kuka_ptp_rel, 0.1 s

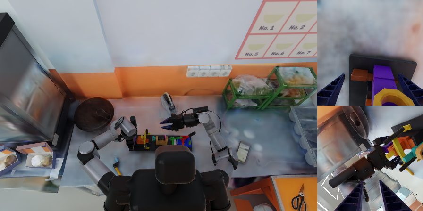R joints -45 -40 16 -89 -108 71 -28, 417 -2 235, 9 93 -37, -54 -26 -80, 29. L joints -64 60 -60 -98 80 84 -55, 368 214 39, -5 4 -100, 100 6 -5, 92. Camera -100 49 1320, 53 -3 -85, -5 -100 1

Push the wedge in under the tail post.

R: GRIP(29.8)
L: PTP_REL {A1 0.00, A2 -0.09, A3 -0.04, A4 0.10, A5 -0.06, A6 -0.04, A7 0.02}
L: GRIP(92.8)
